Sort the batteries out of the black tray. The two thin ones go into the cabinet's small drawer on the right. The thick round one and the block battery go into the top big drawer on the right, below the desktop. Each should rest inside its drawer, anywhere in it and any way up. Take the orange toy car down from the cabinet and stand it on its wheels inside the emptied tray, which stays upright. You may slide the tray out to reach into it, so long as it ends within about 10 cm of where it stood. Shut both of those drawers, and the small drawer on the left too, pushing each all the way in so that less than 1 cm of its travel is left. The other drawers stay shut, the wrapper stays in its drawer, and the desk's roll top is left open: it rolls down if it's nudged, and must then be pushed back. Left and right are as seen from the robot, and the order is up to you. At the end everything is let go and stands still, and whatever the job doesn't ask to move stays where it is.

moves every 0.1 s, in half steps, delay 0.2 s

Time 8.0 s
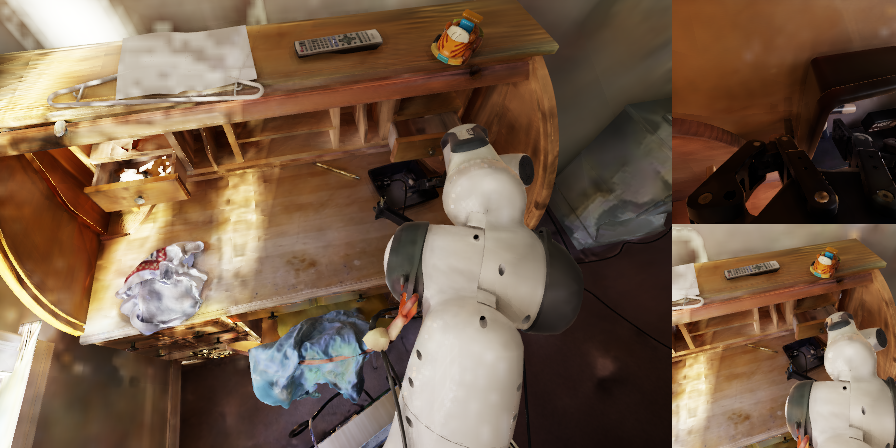C561 R571706401462579549409478464040e543594282

R509502507499506496500
R507502507499506496500
R505504505
R503504504
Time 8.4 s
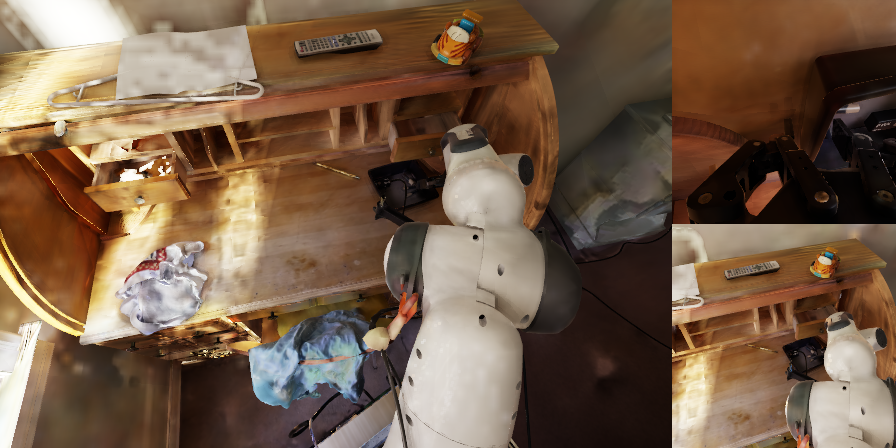C561 R572706401463579549409479465040e543595283

hold
hold
hold
hold
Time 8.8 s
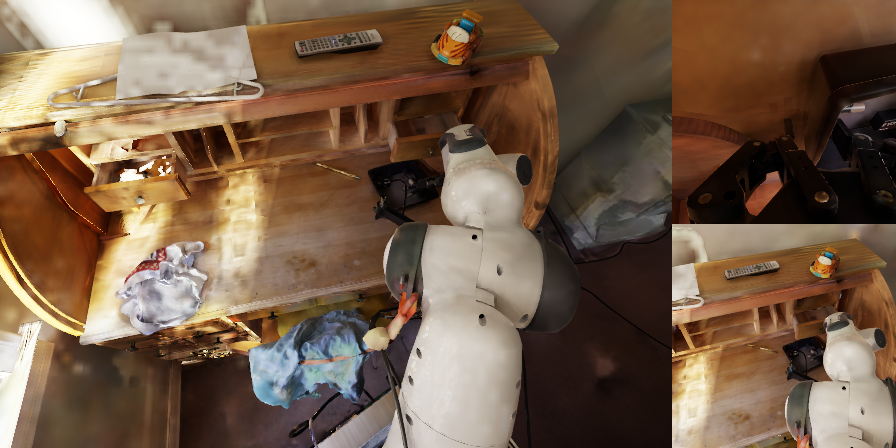C561 R572707402464579550408479467040e543595283

R498500498500498498460
R498500498500498498460
R500500498500498498463
R499500496500498498473
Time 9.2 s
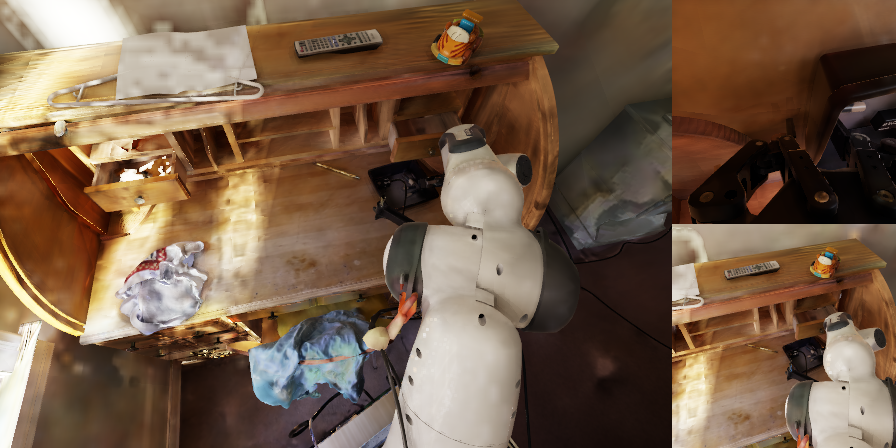C561 R572707402464579550408479467028e543595283

R501500496500498498482
R501500496500498498491
R501500496500498498493
R501500496500498500493
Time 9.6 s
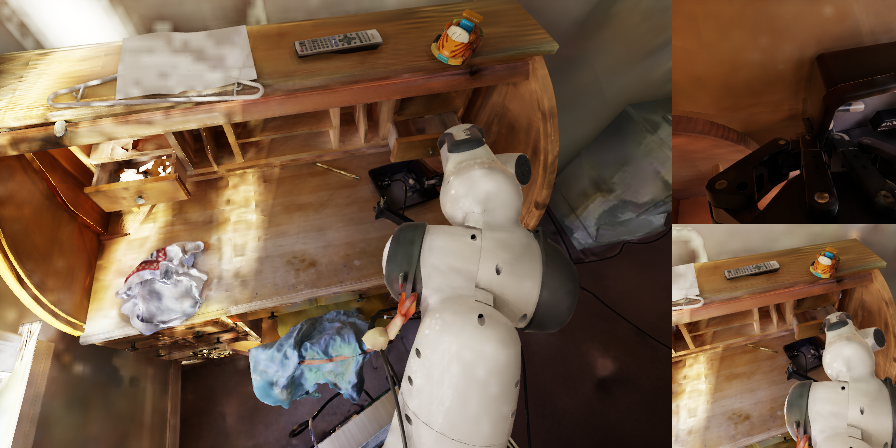C561 R572707402464579550408480467007e543595283

R501500496500500500493
R501500496
R501500496
R501500496
R501500496
R503486493502500500493
R505470491506500501493
R514464476508504501493
R524456460509508503493
R533460438507514507493
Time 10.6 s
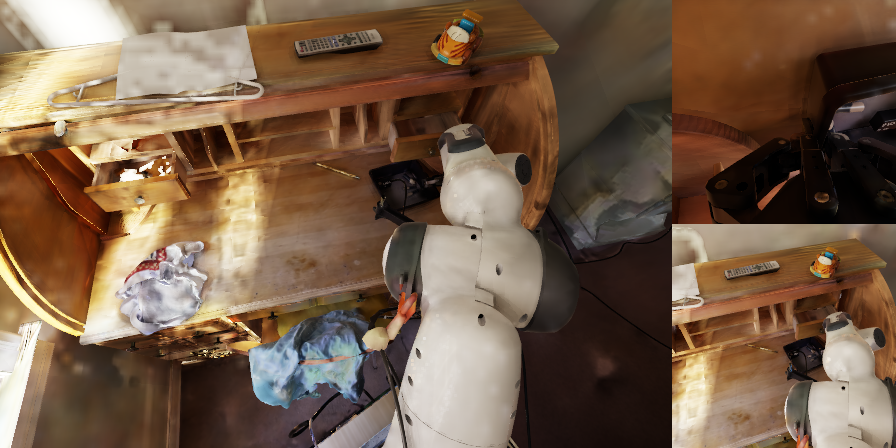C561 R573706401466579550408481466007e543594282

R537464424505518509493
R525468436505516509493
R519470438505514509493
R512470446505514507493
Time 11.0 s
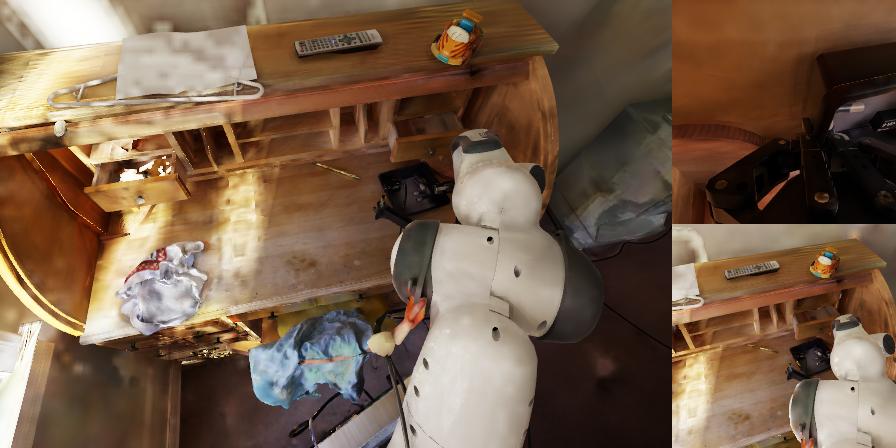C561 R581705393469579553406482472007e545589279

R511470452505514507493
R501470465505512507493
R500474472505510507493
R499480478503510506493
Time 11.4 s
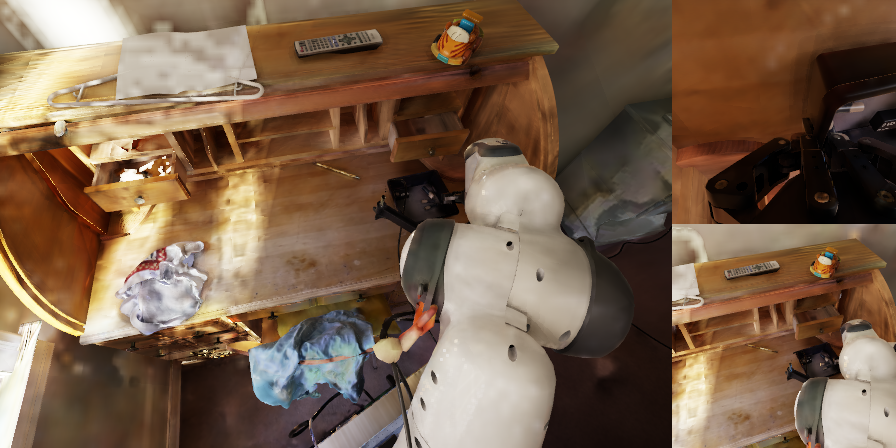C561 R585705385471579554405481477007e546584276

R499482482503508506493
R497488490503506506493
R493490497501506506493
R492494501501506504493
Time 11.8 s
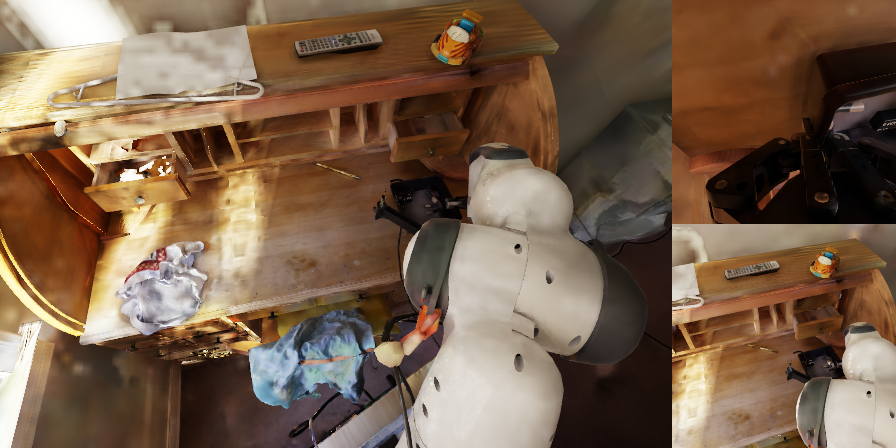C561 R587706381472580554404480480007e546583275

R492492503501504504493
R491496505501504504493
R491502507501504504493
R491502507501504504493
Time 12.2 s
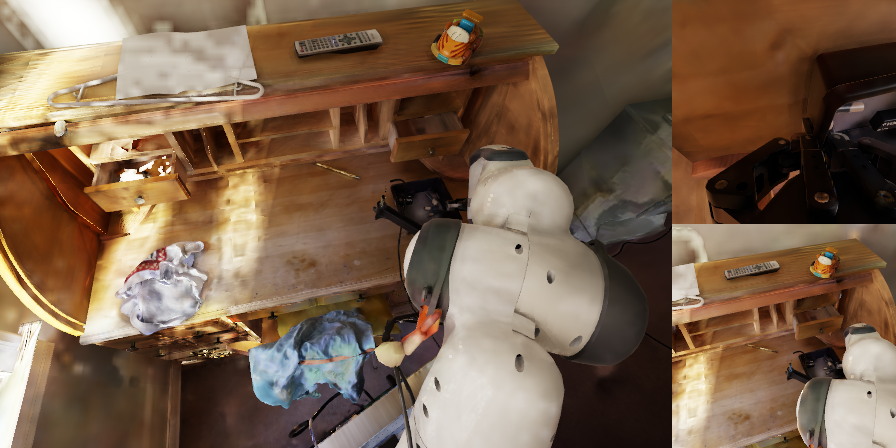C561 R587706381473580553404480480007e546583275

R491502507501504504493
R491502507501504504493
R491502507501504504493
R493502507501504504493
R495500507
R497500505
R501498504
hold
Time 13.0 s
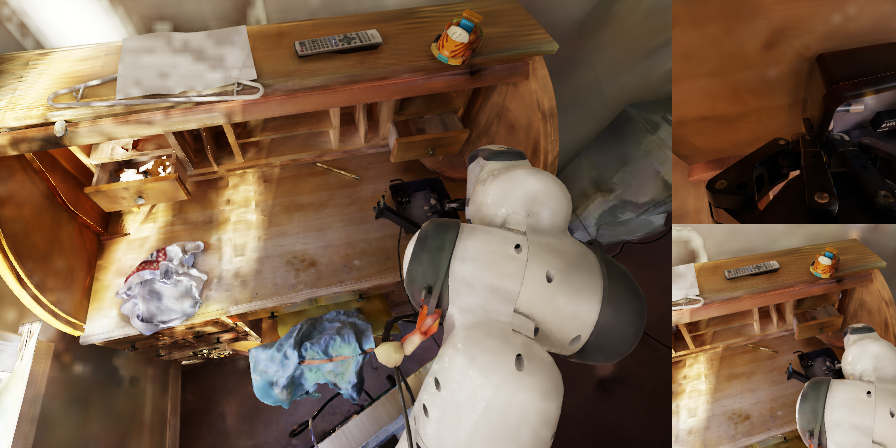C561 R586707381472580554404479481007e546583275

hold
hold
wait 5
R500498502502500500529
R500498502502500500529
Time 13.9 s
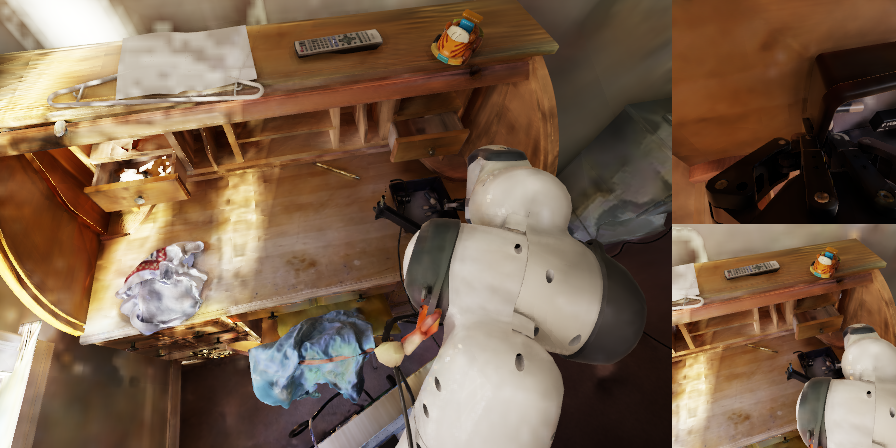C561 R586707381472580554404479482007e546583275

R500498502502500500528
R500500500500498500519
R500502498500498498510
hold
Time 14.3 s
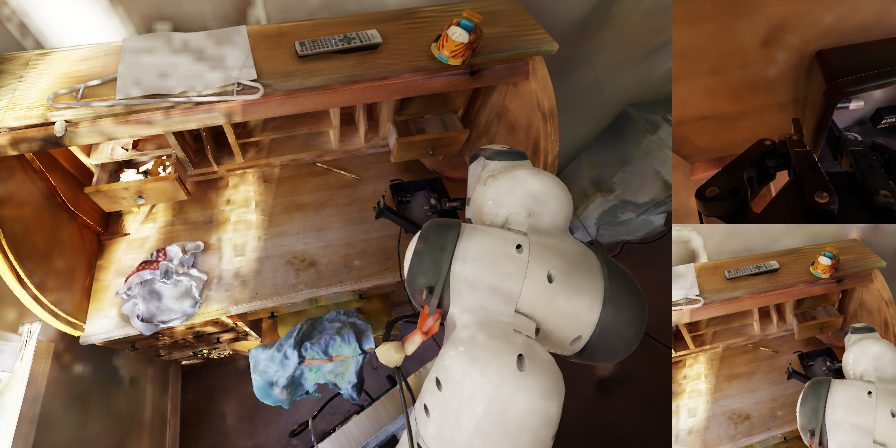C561 R586706382472579555404478483035e546583275

R498502498
R500502498
R500502498
hold
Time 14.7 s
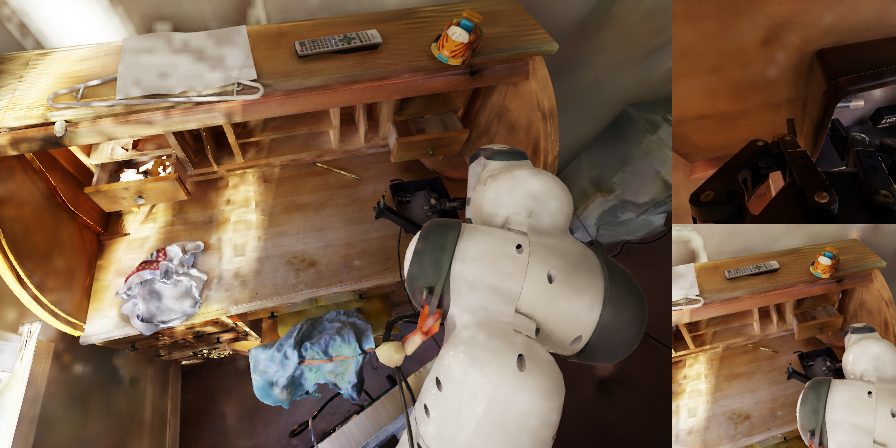C561 R586706382472579555404478482036e546583275

hold
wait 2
R504476489493500497500
R511450482489502494500
R514420474483506494500
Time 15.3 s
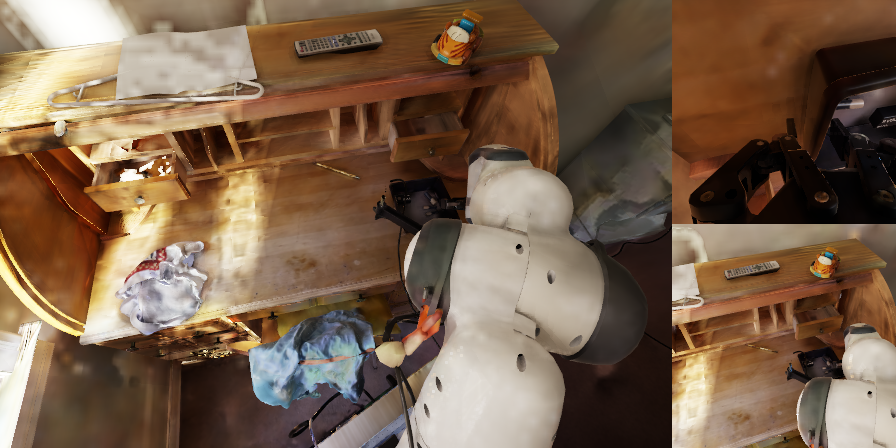C561 R586706382472579554404479482036e546582275

R514398470481512495500
R497406464481522505500
R480424461480532517500
R467448456482540525500
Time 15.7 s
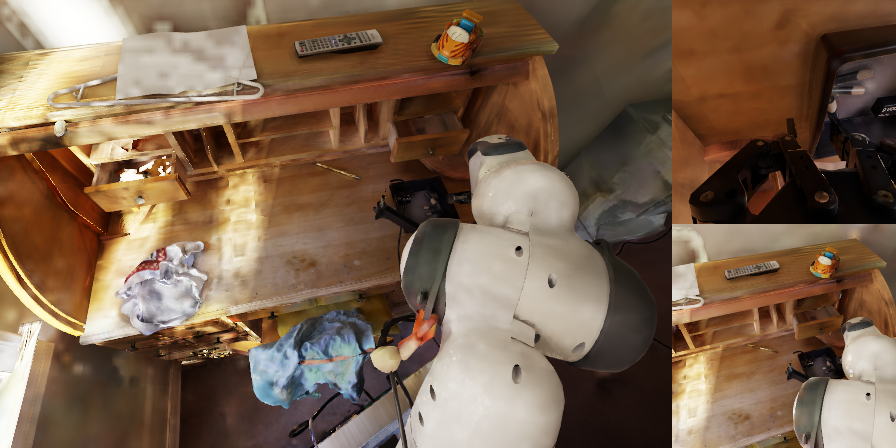C561 R590696381478584550403482486036e544578272

R463464457480544529500
R463470457480546531500
R463468459481546533500
R464466461481546533500
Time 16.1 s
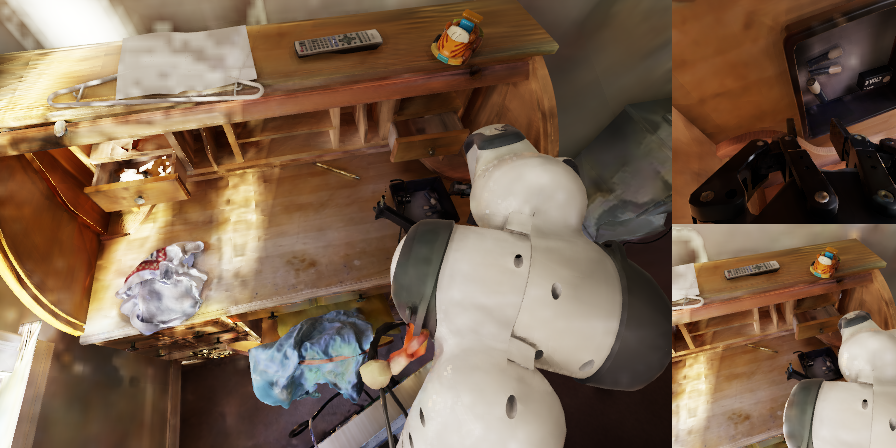C561 R587690379478585548405471508036e540573269

R464466461481546533500
R464470463480548529500
R464474465478548528500
R465482469475548524500
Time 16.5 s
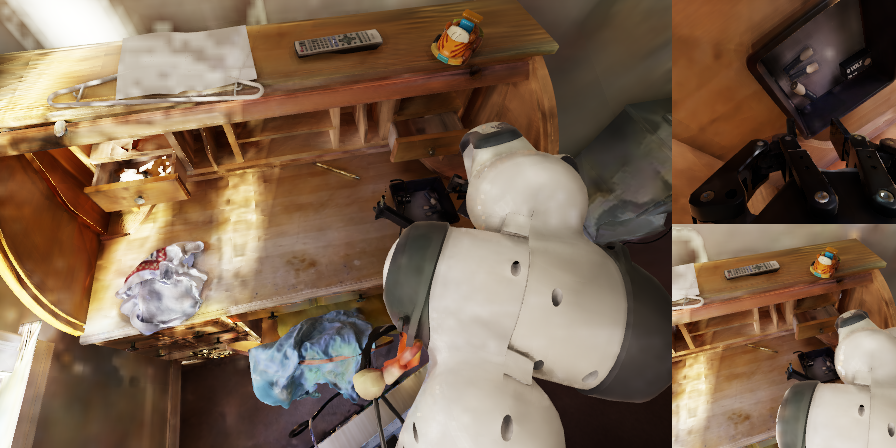C561 R584687377478585548414460532036e537570267

R467488471473548520500
R470498474470548515507
R472504478467548511507
R477512481465548507510
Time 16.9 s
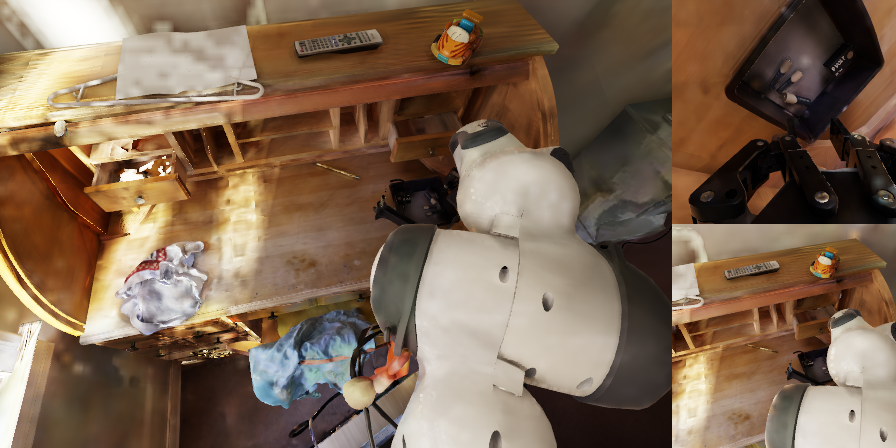C561 R580686376480588542428457554038e534568266

R482520487464548505500
R486532490462546502508
R491536495462544502500
R498528498470534501500
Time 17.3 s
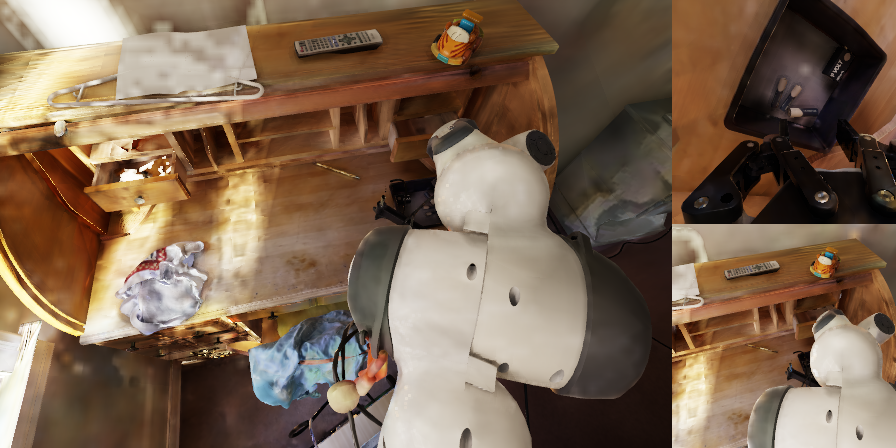C561 R576687374486594532443466575048e529569268

R500524502472528500500
R504520499474526500500
R504518499474526500500
R504516499476524500500
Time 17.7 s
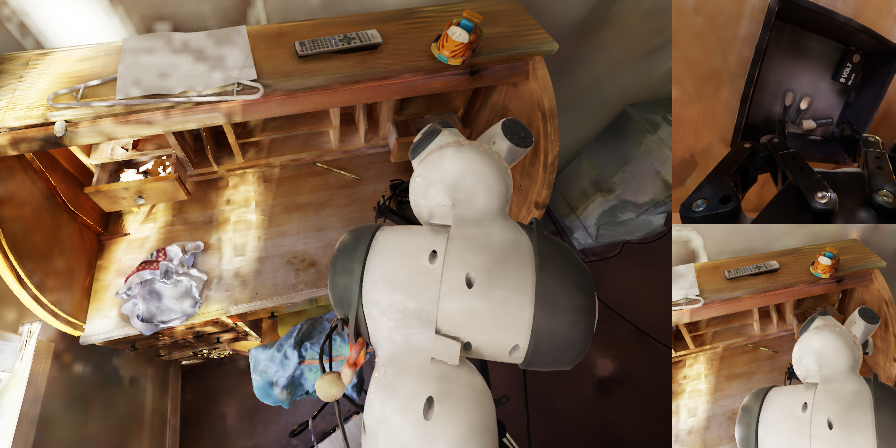C561 R574692375490597522454476586052e525573272

R502516500476524500507
R500516498475524498507
R502512498479520497505
R504508497484514498500
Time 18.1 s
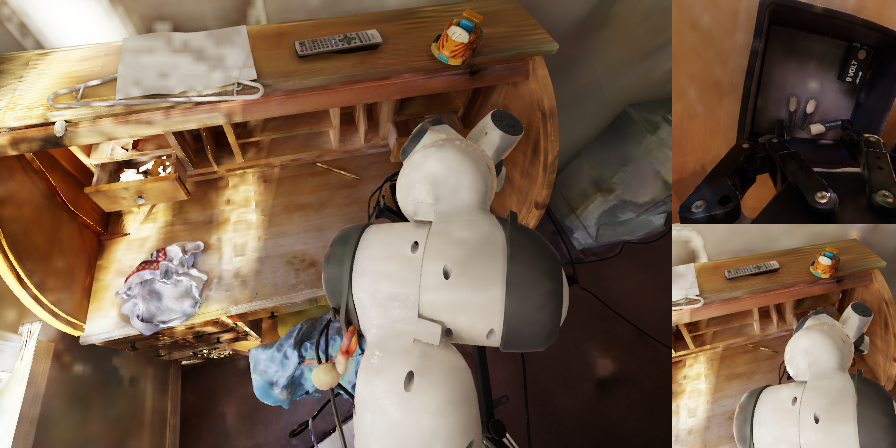C561 R573694376492599514463484592059e524577275

R505502495488510500500
R507498491490506500500
R506494489492506499500
R504494489492506501500
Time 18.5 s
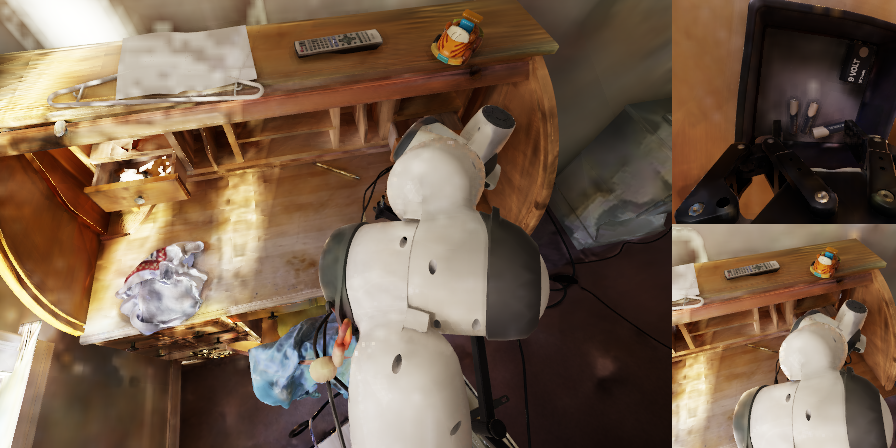C561 R573696376493599510466488593059e523580277

R503494491494504501500
R501498496
hold
hold
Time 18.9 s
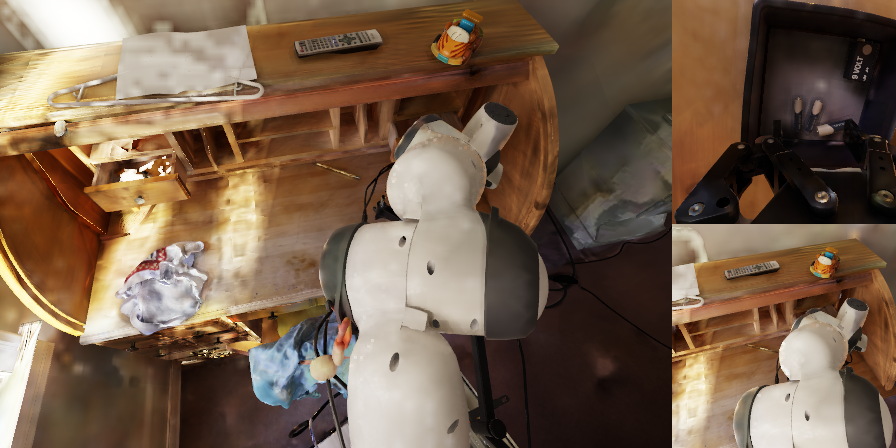C561 R574695375493599508468490594059e523580277

hold
hold
hold
hold
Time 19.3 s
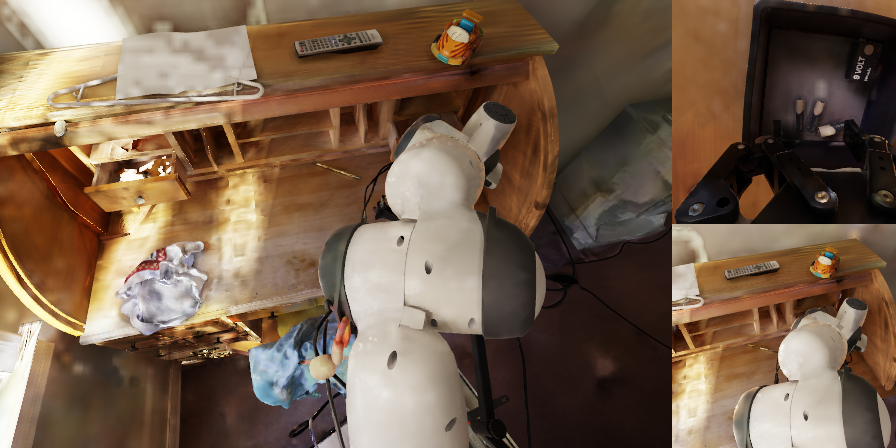C561 R574696375493600507468491594059e522581277

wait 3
R498504512495504497500
R497510523489506496500
R498528527489506494500
R500548528491504495500
R505564519495504497500
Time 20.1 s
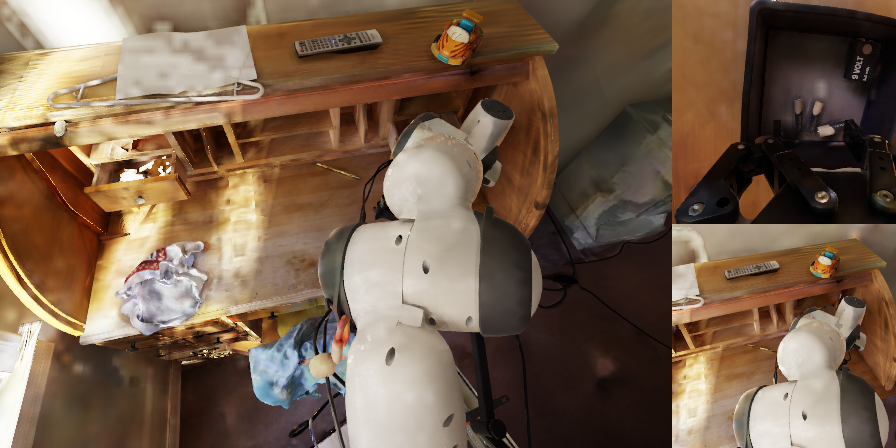C561 R573696377494600504470494595059e522583279

R506568513
R506552511
R504542516
R501534518
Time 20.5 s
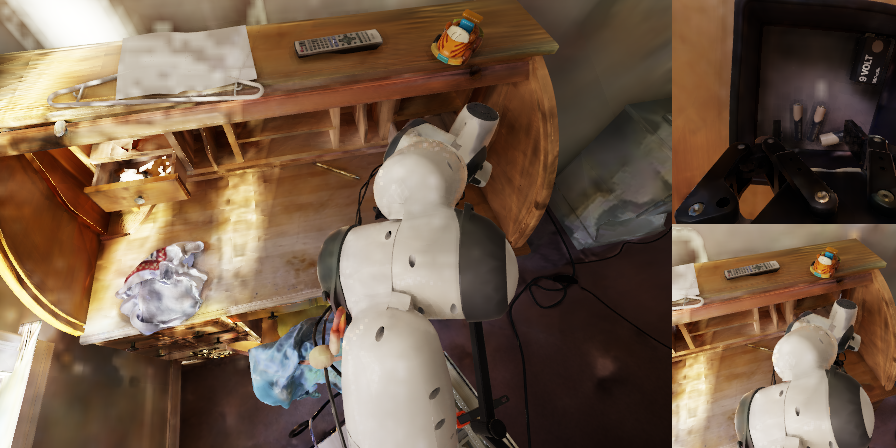C561 R573704377497600500471500596059e521588282

R499524518507502503500
R497524519507502503500
R496522517507502503500
R496522517507502505500
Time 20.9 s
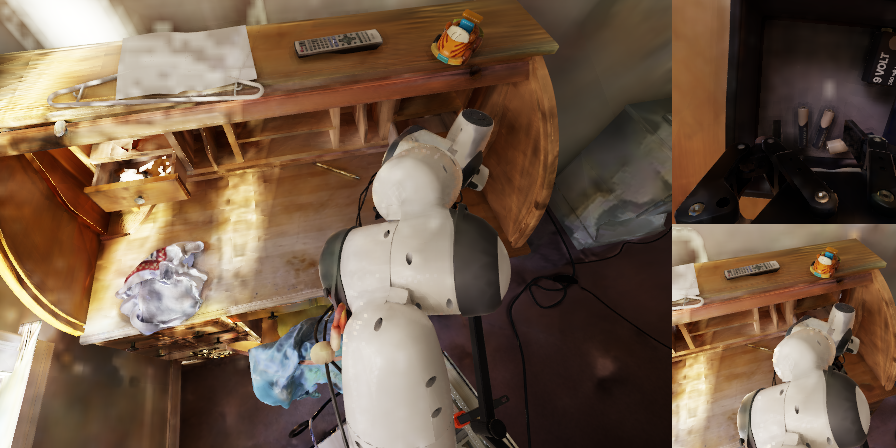C561 R574708377498600498470501595059e522591283

R498524516509502505500
R498526516509504505500
R498526514509504505500
R496520515507502505500
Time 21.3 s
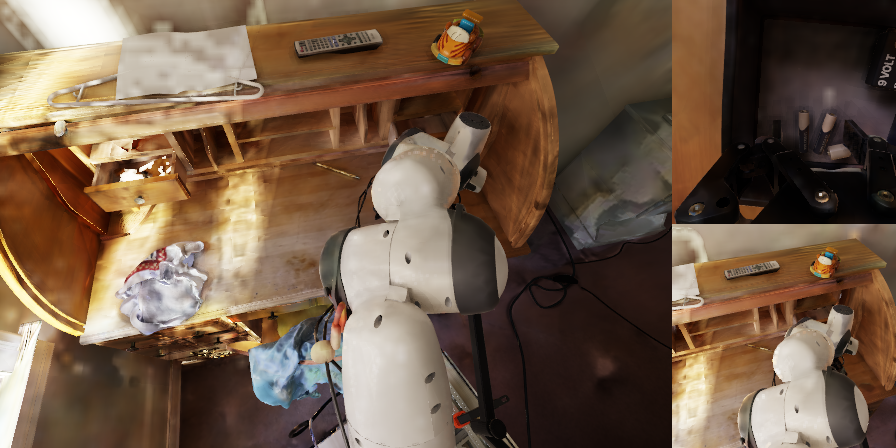C561 R574710377498600498470501595059e522593284

R496514515507502505500
R496510517509502505500
R496506517509502505500
R496506517509502505500
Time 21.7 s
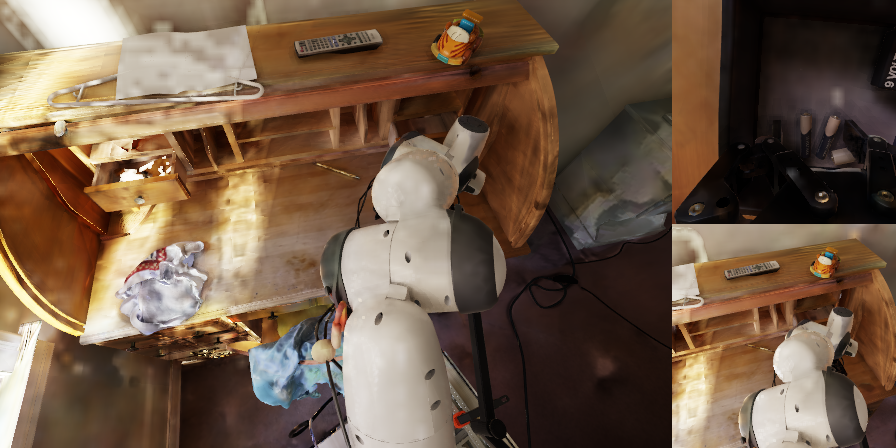C561 R574712377498600498470501596059e522594284

R496506515509502505500
R498506512507502503500
R499504508
hold
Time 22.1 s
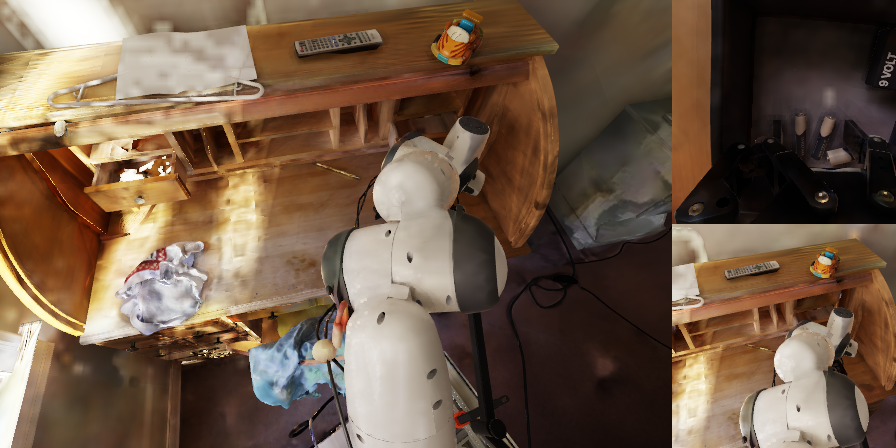C561 R573713378497600501472498596059e523594284

hold
hold
R500498500500498500460
R500498498500498500460
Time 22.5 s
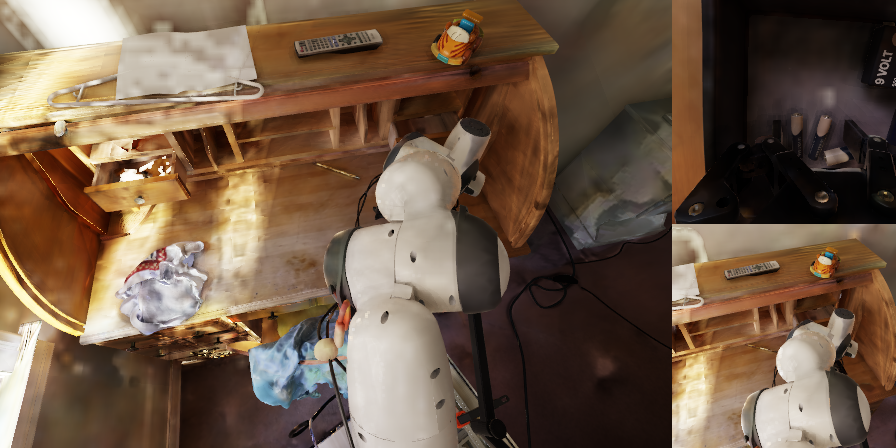C561 R573713379496600502472497596059e523594285

R500500498500498500460
R500500498500500500460
R500500498500500500463
R499500496498500500472
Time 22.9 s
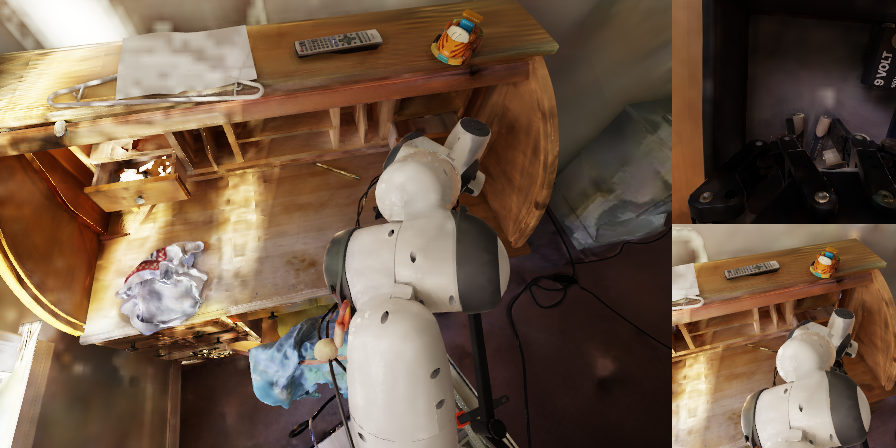C561 R573713379496600502471497596028e523594285

R499502496498500500481
R499502496498500500481
R499500496498500500481
hold
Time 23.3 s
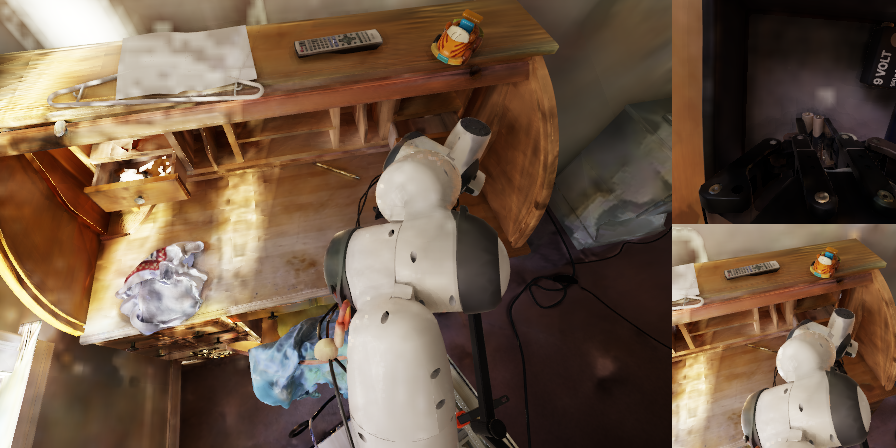C561 R573713379496600502471497596019e523593284

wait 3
R499478496
R499456496
R501432492500500502490
R504410487504500501490
R506394471508500501490
R503390453512500502490
R498418450508500501490
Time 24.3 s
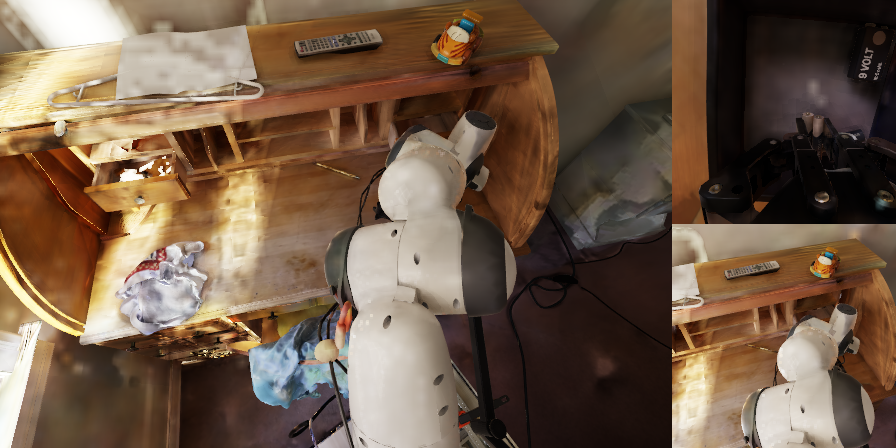C561 R574705381495600505472494596019e524589282

R493448457
R493474467
R496490476
R499496482
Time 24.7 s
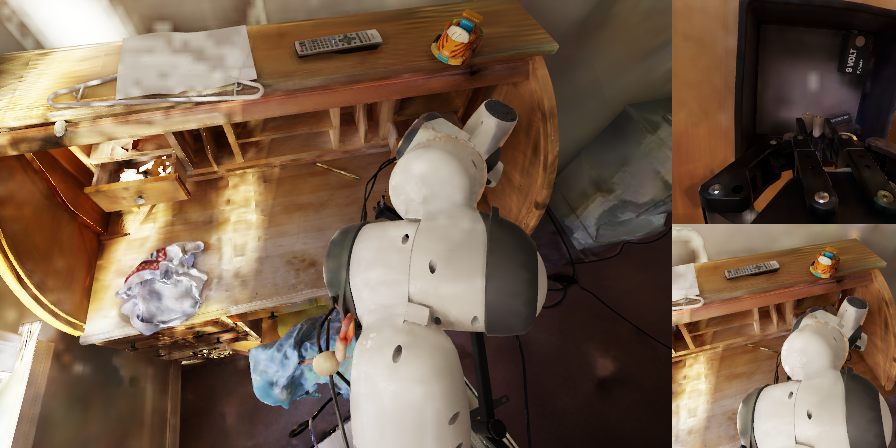C561 R574695377492599508472490596019e523581278

R500494486
R500492490
R503492495
R504492497
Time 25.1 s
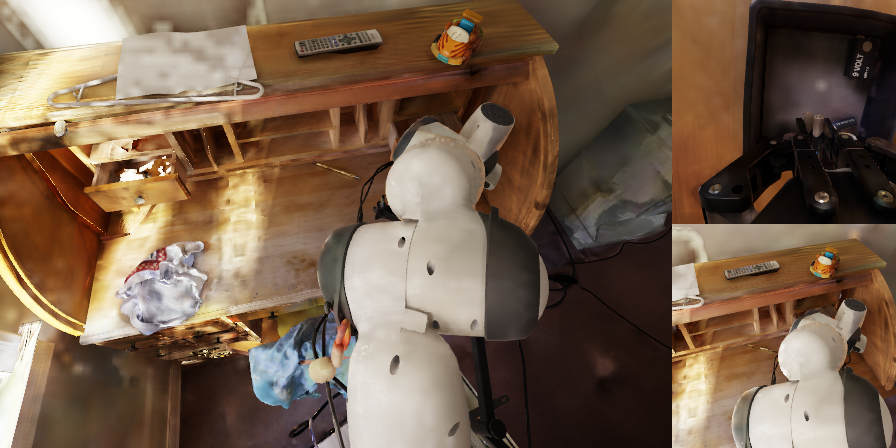C561 R574695375495600508471491595019e522579276

R504496501
hold
R501502504
R500504502
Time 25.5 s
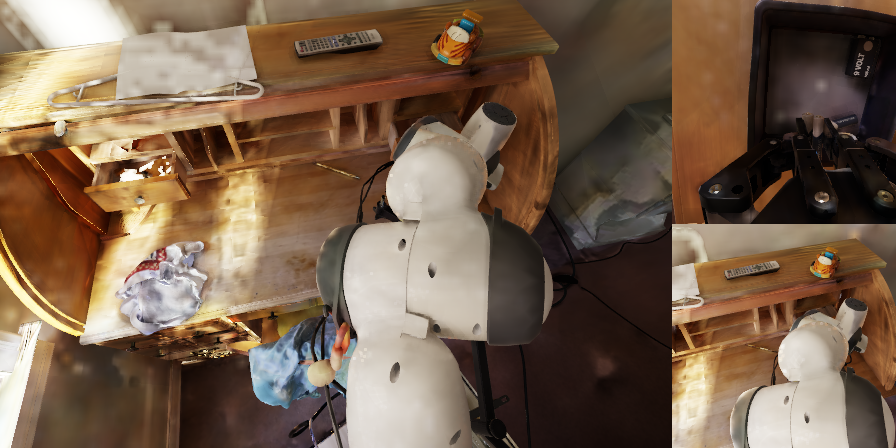C561 R574694374495600509471490595019e522578275

R500504502
R500504502
R500504502
R500504502
R500504502
R501504504
R501504504
R501504504
R501502504
R501502504
R501500504
R501500504
R501498504
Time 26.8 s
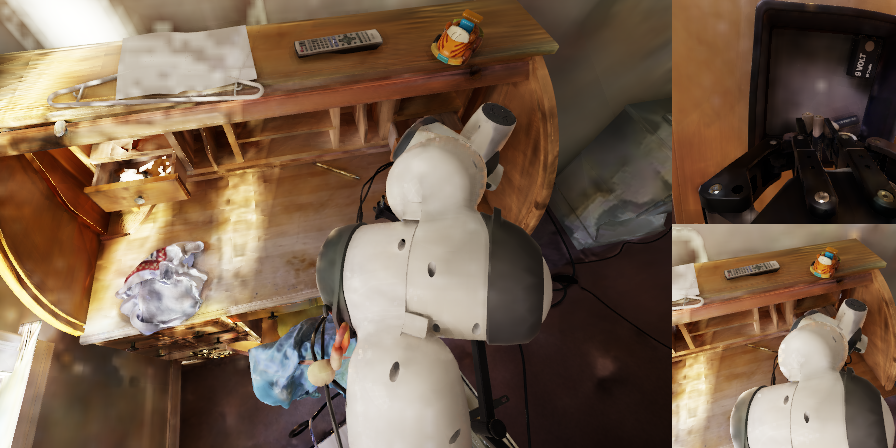C561 R574694374495600509471490595019e522578275

R501498504
hold
hold
hold
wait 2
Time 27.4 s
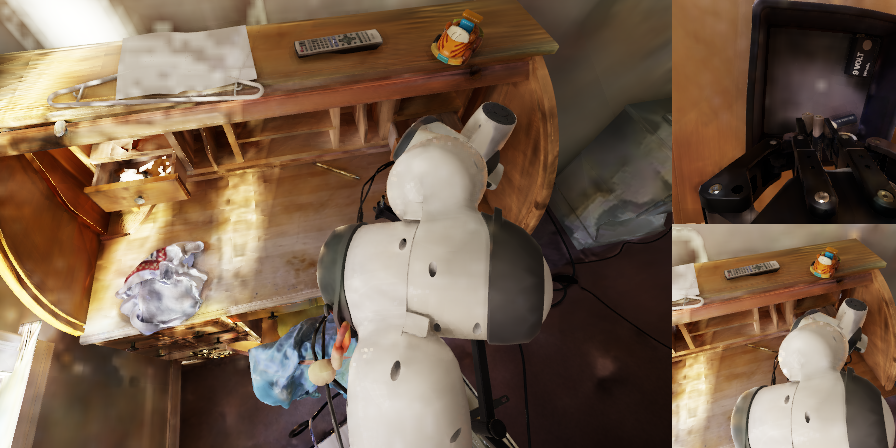C561 R574694375495600509471490595019e522578275

R502490500504490497490
R504478501507480495490
R507462503511466490490
R509448503516456485490
R504436501518450483490
R499430494520446485490
R493428491520446485490
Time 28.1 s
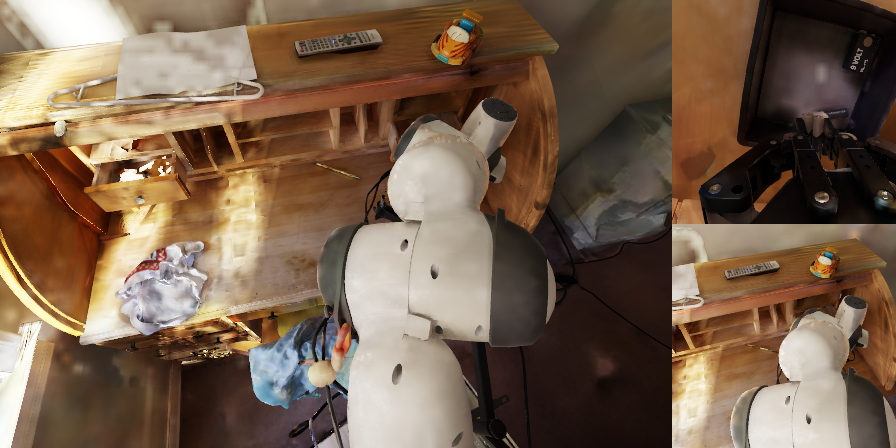C561 R577689378500599513454488588019e522576274

R489426492520446485490
R485424494520446483490
R483424496520446483490
R480420501520446483490
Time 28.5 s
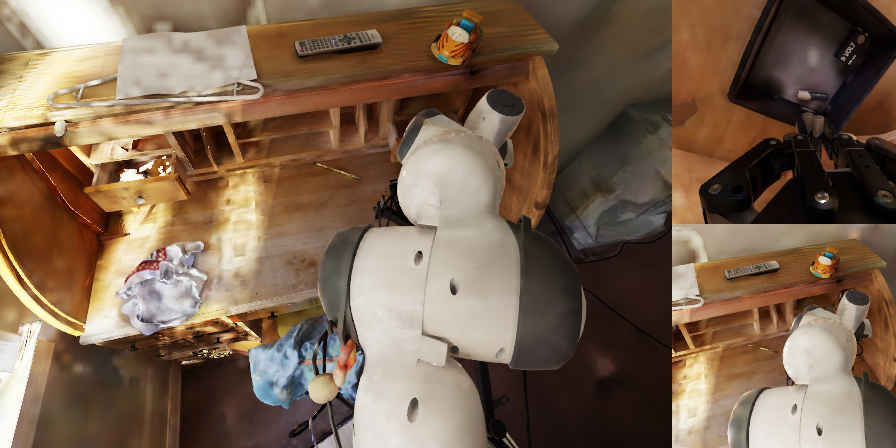C561 R578679380504597523432486572019e523571269

R479418505522446483490
R476416512522446483490
R476418516522446483490
R475420520521446481490
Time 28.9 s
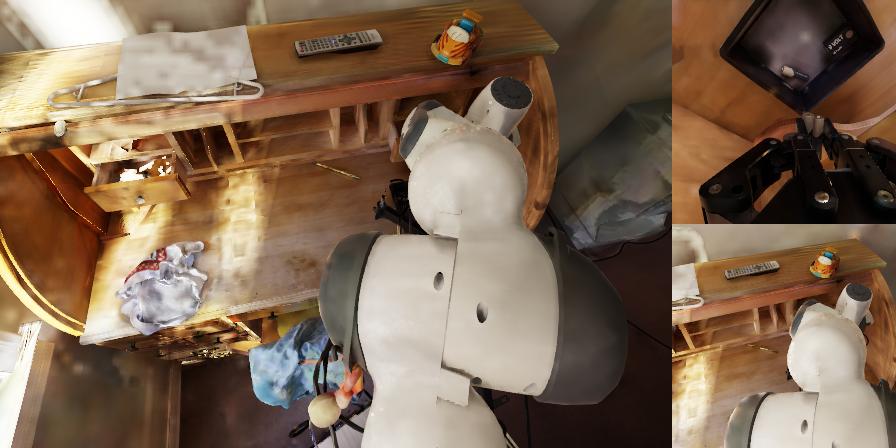C561 R576668385506594533415487551019e524566264

R473424524521446481490
R470430529521448479490
R467432535521448479490
R464436544521448479490
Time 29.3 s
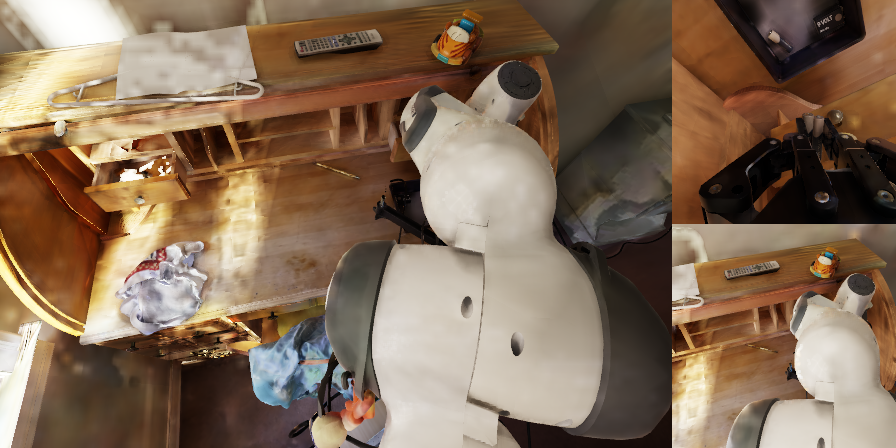C561 R573656391504590544404492526019e526562260

R463438552521448479490
R465452562522454483490
R468464568520460485490
R474496571515472490490
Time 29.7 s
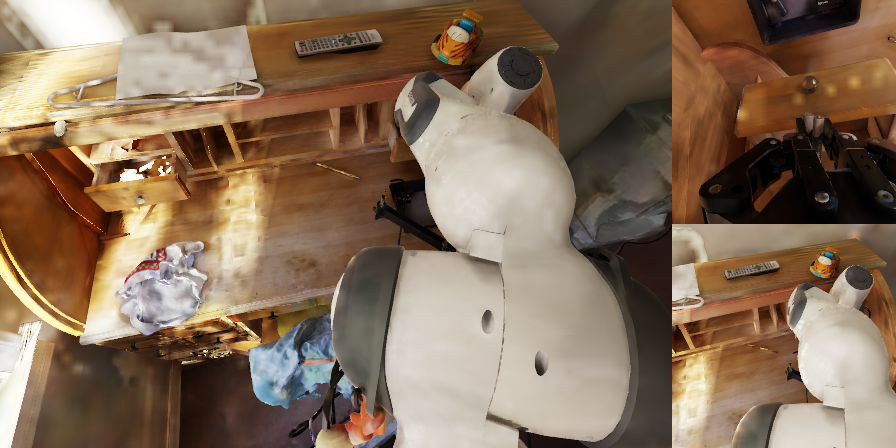C561 R567647398501585552400501500019e527562259

R483526575511484492490
R493556560507492495490
R499572545505496495490
R505576530505498495490
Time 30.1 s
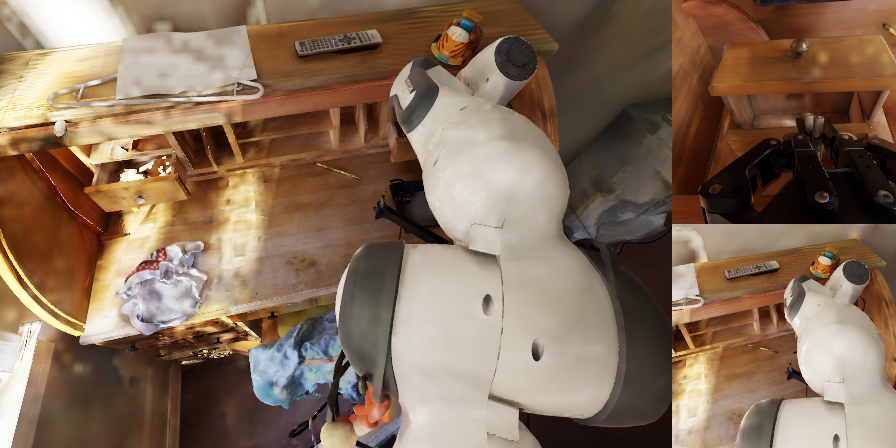C561 R563647406497583556401504490019e528565263

R505572519506498497490
R504546514506498497490
R503524510506498497490
R505504493506498497490
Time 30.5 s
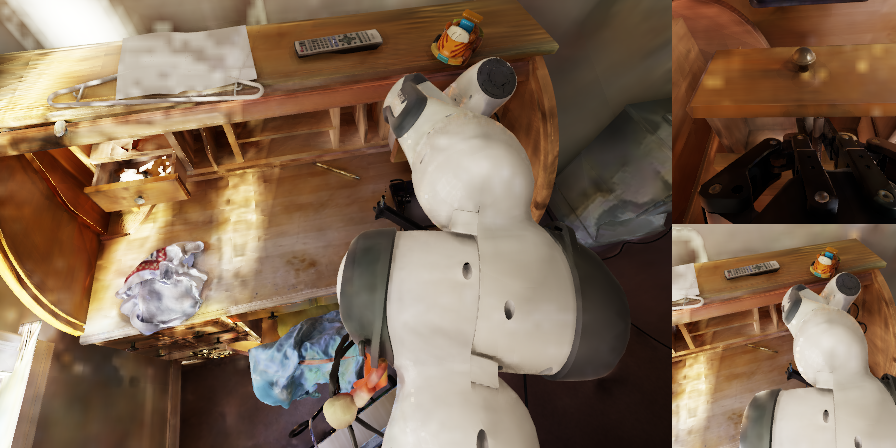C561 R563658409498583555401505489019e528569268

R507498477
R509498464
R505498455
R502498449
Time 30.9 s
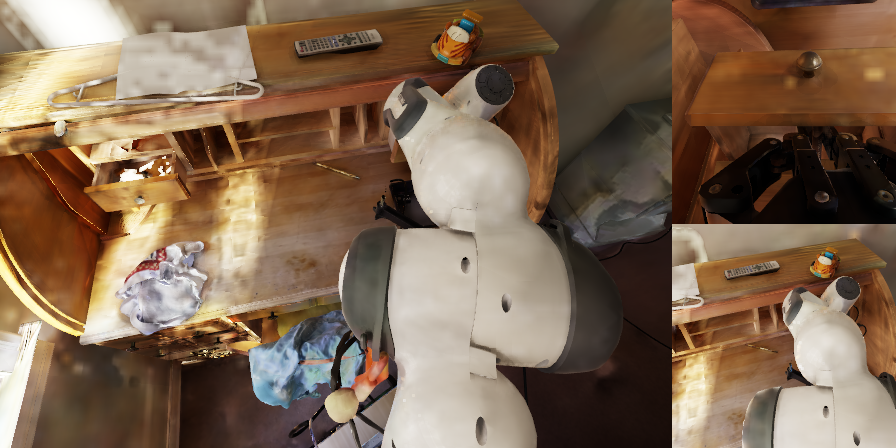C561 R565659409499583556401505489019e529570268

R501498451
R499498454
R499500454
R499500454
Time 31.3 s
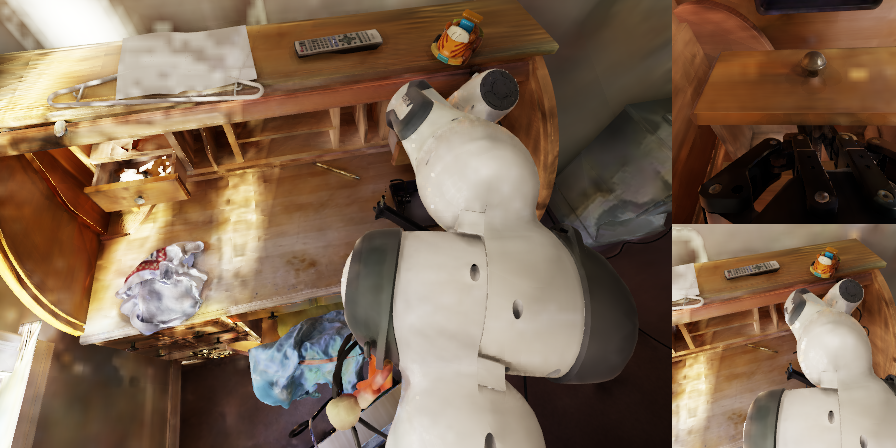C561 R566658406499582557401506489019e529568267

R499500454
R499500454
R498500460
R497502464
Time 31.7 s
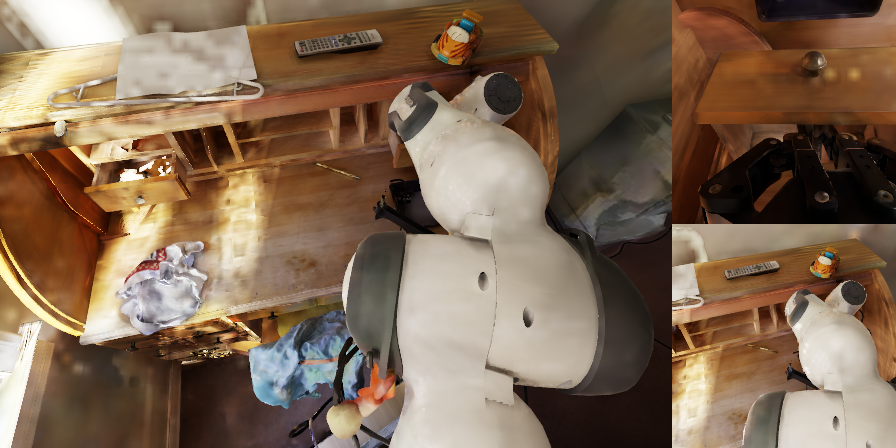C561 R566658404498582557401506489019e529567265

R495502470
R496502472
R496502474
R494502475
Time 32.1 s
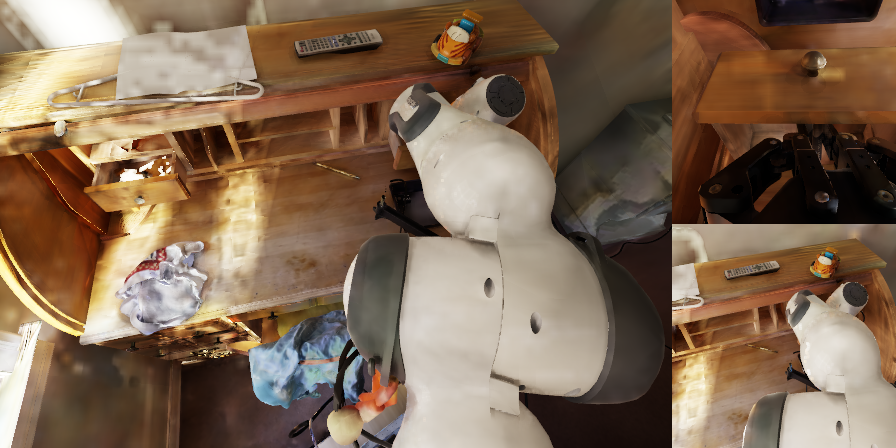C561 R566658402498582557401505489019e529566264

R494504475
R495506479
R496506484
R497506492
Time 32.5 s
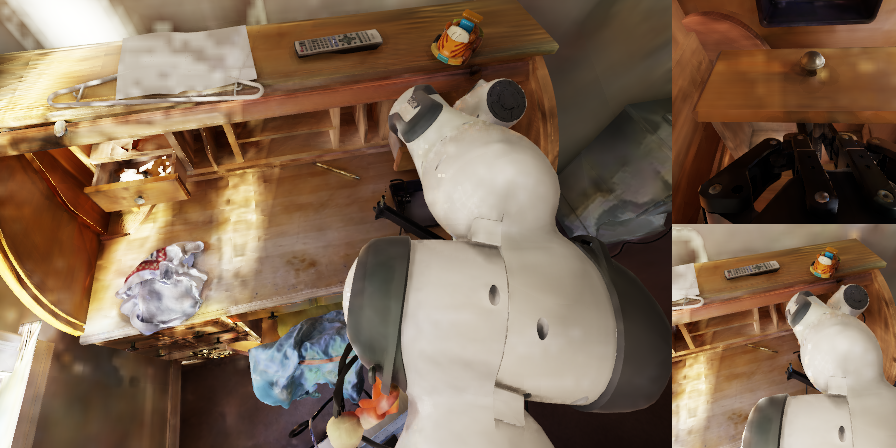C561 R566657400499582558401506489019e529564262

R498506498
R498506502
R499504504
R501504506
